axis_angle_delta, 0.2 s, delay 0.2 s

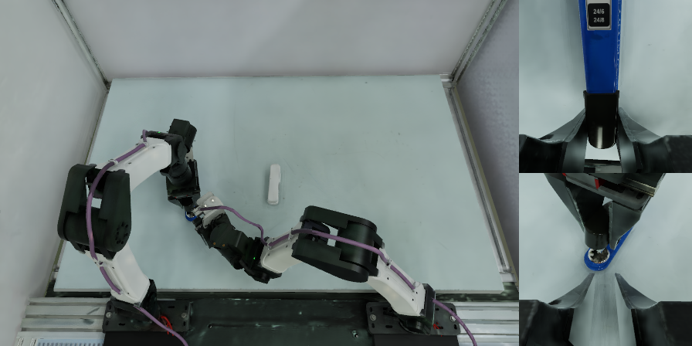R 239 193 43, 73 64 -23, 66 -75 0, 22. L 288 235 46, 11 1 -99, 17 -99 0, 28. Camera -170 3 961, 51 4 -86, 2 -100 -4

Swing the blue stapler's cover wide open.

right position: 0.1 0.0 0.2; rotation: 0.87 0.38 -0.31 0.2; gripper: 2.1
left position: 0.2 0.0 0.1; rotation: -0.09 -0.87 -0.48 0.6; gripper: 2.1
